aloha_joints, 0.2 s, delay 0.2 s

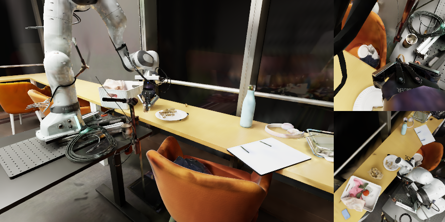R joints -18 10 -6 -139 -29 128 -33, 338 -235 132, -43 -25 -87, -53 85 1, 4. Camera -306 -961 466, 70 62 -34, 66 -75 -1
[-0.312, 0.182, -0.097, -2.422, -0.500, 2.232, -0.575, 0.05]

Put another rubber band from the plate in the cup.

[-0.218, 0.242, -0.109, -2.504, -0.687, 1.935, -0.317, 0.00]
